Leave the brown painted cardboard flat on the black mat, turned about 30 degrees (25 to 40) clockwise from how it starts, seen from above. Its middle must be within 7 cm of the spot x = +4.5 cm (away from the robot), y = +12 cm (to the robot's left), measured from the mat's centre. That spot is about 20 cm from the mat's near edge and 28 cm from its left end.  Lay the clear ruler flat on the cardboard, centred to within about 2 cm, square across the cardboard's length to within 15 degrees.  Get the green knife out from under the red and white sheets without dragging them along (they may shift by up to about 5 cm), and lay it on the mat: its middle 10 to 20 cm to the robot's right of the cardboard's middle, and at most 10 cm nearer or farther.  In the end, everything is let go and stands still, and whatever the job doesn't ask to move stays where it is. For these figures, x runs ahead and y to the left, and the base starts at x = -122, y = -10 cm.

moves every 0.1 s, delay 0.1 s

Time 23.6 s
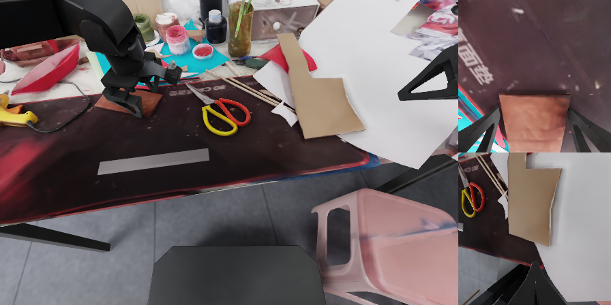C560 R571562309455585526589540522000e644546245 L455591332501600501475501403071e399517290

L500504498499499500488
L500504497499500500488
L500504497499500500488
L500491495499501500490
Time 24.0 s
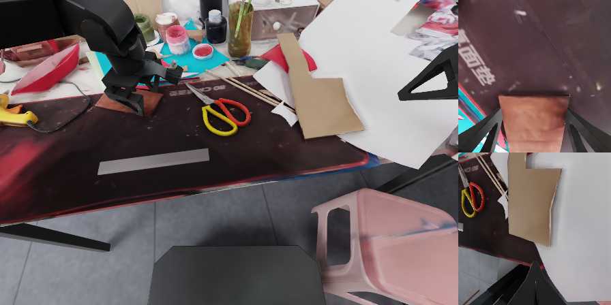C560 R571562309455585526589540522000e644546245 L455591333501600501476501403071e400517290

L499479494499502500490
L494479487501510501490
L492480482503517500490
L488487475502519499490
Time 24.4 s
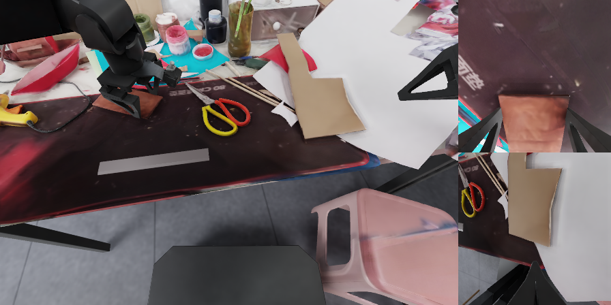C560 R571562309455585526589540522000e644546245 L455589326500600497463497407071e398516289

L488489475503519499490
L491491475502518499490
L493495474501517499490
L494496482502511499490
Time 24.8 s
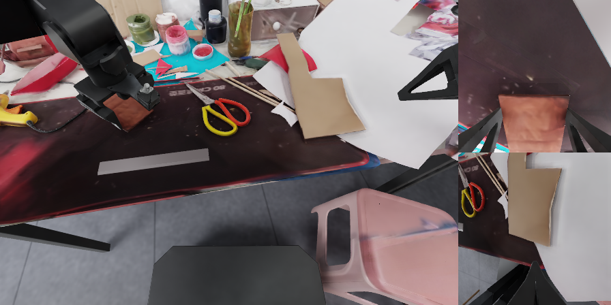C560 R571562309455585526589540522000e644546245 L451587316499600498439498421071e393516284

L495498486501508499490
L494500489502508499490e492500491
L495501489501507499490
L494498490501505500490
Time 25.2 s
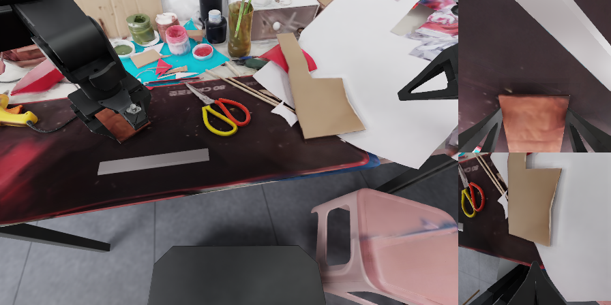C560 R571562309455585526589540522000e644546245 L450588311500600499430499428071e391519282

L496500496
L496503499
L496504500
L496504500e497496497
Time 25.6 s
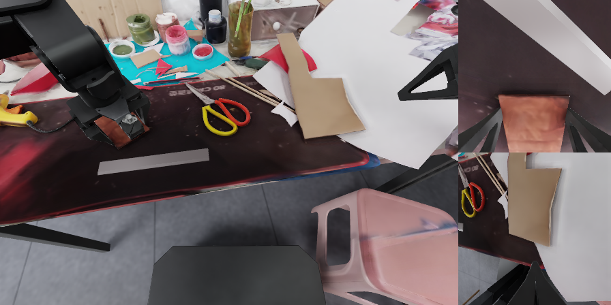C560 R571562309455585526589540522000e644546245 L450591310500600498429499430071e390520281

L496502501e498493497
L494500500
L495500500
L494500500
